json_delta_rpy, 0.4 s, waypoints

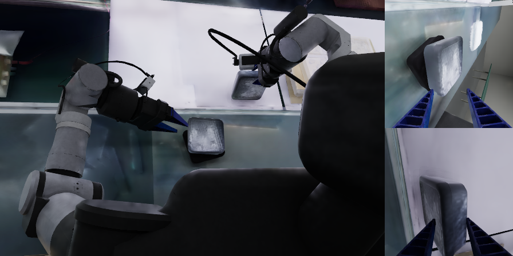R 532 -196 107, 25 11 -96, 97 0 25, 45. L 342 66 117, -8 -88 -47, -4 -47 88, 50. Camera -6 200 867, 41 -20 -89, -8 -98 18

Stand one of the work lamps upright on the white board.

{"right": {"position": {"x": 0.9, "y": -1.3, "z": -9.9}, "rotation": {"roll": -0.2, "pitch": -0.1, "yaw": -0.1}, "grip": 0.19}, "left": {"position": {"x": -0.2, "y": -1.0, "z": 0.2}, "rotation": {"roll": 0.0, "pitch": 0.1, "yaw": 0.0}, "grip": 0.47}}
